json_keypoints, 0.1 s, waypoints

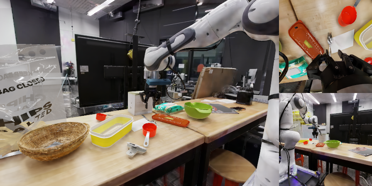R 558 75 103, 0 -1 -100, 27 96 -1, 47. Camera -25 579 323, 80 -58 -18, -58 -81 3
{"arm": {"points": [558.1, 76.4, 223.1, 549.0, 43.0, 103.4, 567.4, 107.4, 102.8]}}

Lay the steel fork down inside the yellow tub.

{"arm": {"points": [566.2, 66.9, 221.1, 558.8, 33.8, 101.2, 574.9, 99.4, 101.1]}}
